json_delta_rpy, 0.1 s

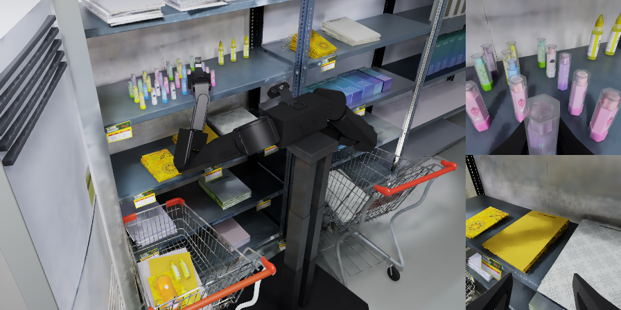R 326 -179 217, 88 42 -19, 43 -90 0, 55. L 522 85 463, 85 -50 -15, -51 -86 0, 22. Camera -904 1084 1214, 63 -53 -56, -65 -76 0

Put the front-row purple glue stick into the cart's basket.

{"left": {"position": {"x": -0.2, "y": -0.6, "z": 0.0}, "grip": 0.00}}
